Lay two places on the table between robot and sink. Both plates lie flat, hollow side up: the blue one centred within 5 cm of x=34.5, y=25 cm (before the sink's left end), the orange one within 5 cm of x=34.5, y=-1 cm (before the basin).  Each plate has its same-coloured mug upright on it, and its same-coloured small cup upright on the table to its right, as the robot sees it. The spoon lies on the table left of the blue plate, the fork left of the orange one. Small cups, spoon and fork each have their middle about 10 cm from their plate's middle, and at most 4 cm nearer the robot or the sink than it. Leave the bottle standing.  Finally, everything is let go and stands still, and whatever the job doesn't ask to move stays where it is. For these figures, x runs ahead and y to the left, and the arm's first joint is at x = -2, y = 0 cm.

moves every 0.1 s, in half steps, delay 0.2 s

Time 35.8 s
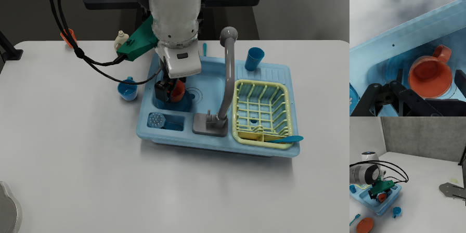C562 R500630338500600500551500586078e486474405

R500498500500500500460
R500498500500500500460
R499498503500500500460
R499500503500500500460
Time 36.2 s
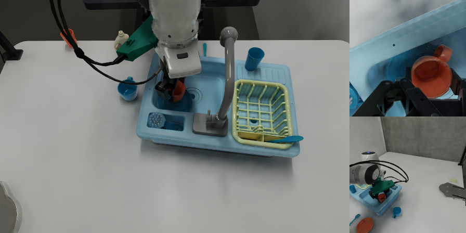C562 R500630338500600500551500586055e486474405

R499500503500500500460
R499500503500500500460
hold
hold
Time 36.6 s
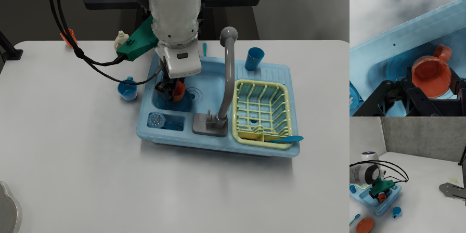C562 R500630338500600500551500586054e486474406

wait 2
R499472503
R501444502
R500408509500502500490
R500380518502506499490
R500366563502518499490
R500364605504528498490
R502384653504538500490
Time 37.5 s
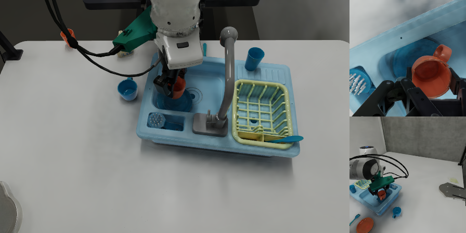C562 R500621337500600498553502585054e486468411

R504404683504546500490
R504442701504552500490
R504472703503556501490
R501520678500554500490
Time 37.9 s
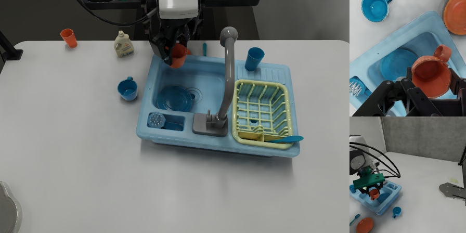C562 R500607353500600499567501574054e489455427

R501558651498552501490
R500584603497546499490
R501598564499540498490
R504610527501534497490
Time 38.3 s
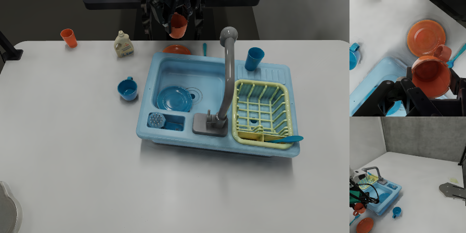C562 R500609379499600499584501554054e494449437

R504622503502528499490
R502612490503522501490
R497600481504516503490
R494570479502508504490
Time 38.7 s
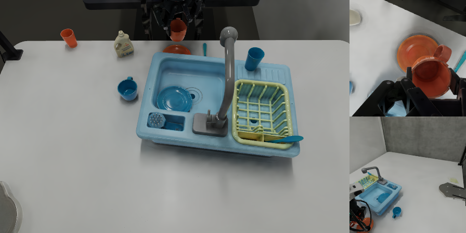C562 R501622387501600498593500538054e495456425

R489544478
R490524480
R492512484
R493506486
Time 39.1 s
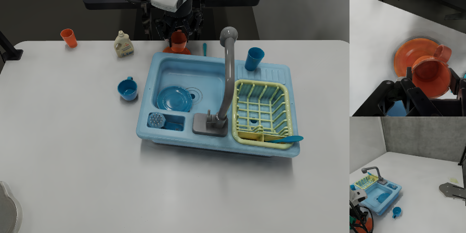C562 R502632386500600500594500534054e499464413

R494504487
R496506491
R497506495
R499506498
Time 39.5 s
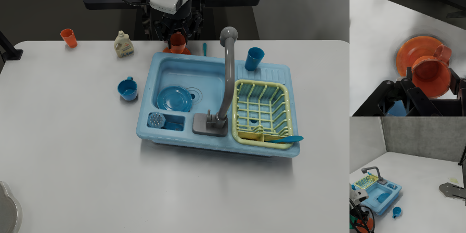C562 R501632384500600499594500534054e499465412

R498504501
hold
hold
hold
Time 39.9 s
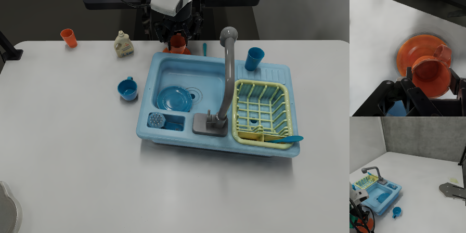C562 R501633384499600499594501533054e500466412

hold
hold
R498514501
R498530501
R498536501
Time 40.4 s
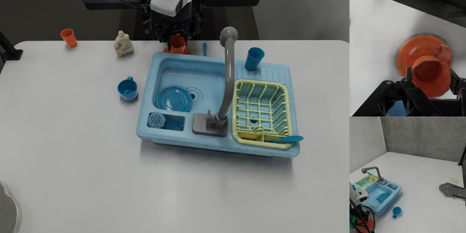C562 R501633384499600499594501533054e500466411

R502540499
R504536498
R503530496
R503520496e497522481
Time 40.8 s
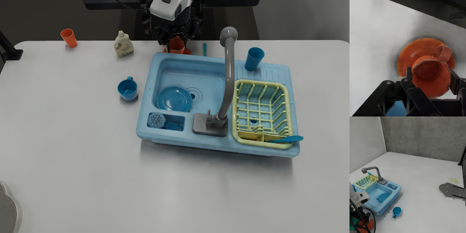C562 R500637385499600500594501533054e501469408

R502512495
R505506497
R510502497
R508502498
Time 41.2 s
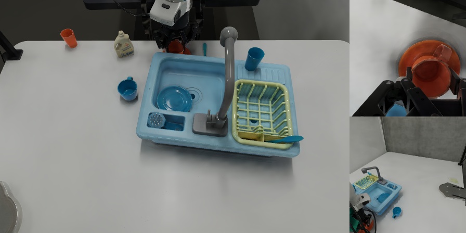C562 R499640384498600500594502533054e502472406

R508502498
R509502500
R504502500
hold
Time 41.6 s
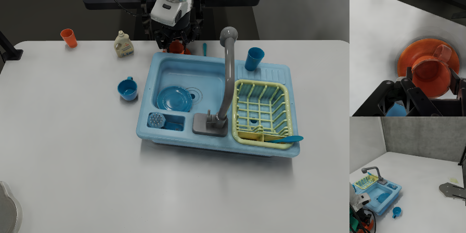C562 R500640384498600499594502534054e502472405

hold
hold
hold
hold
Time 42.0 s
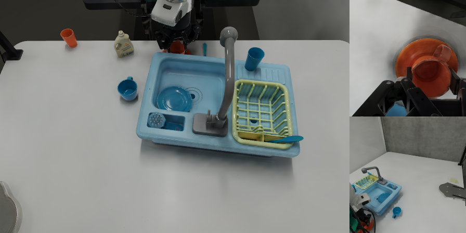C562 R500640384499600499594501533054e502473405

hold
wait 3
R500500500499500498516
R500498500501500497516
R501498502501500497516
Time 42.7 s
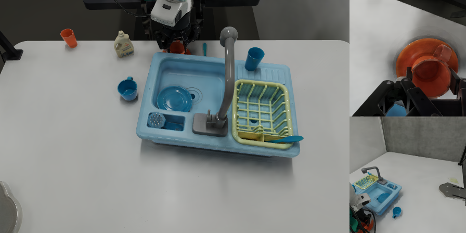C562 R500640384499600499594501533054e501473405

R498498501500500500510
R500474500
R503448501
R521410492
